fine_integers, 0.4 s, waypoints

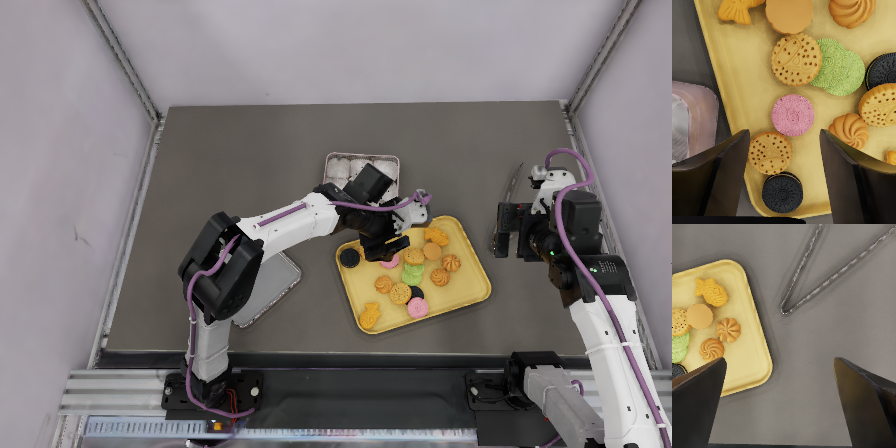R 245 -300 196, 75 1 -66, 1 -100 0, 87. L 296 -59 68, 6 -61 -79, -100 -10 0, 58. Camera -159 13 965, 49 4 -87, 1 -100 -4
24508,-29953,19647,-28558,-171,-12912,8660,29620,-5850,6755,19385,-17593,6647,5838

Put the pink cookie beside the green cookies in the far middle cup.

24500,-29953,19653,-28563,-144,-12922,8660,29019,-6560,6265,18828,-17732,6743,5877
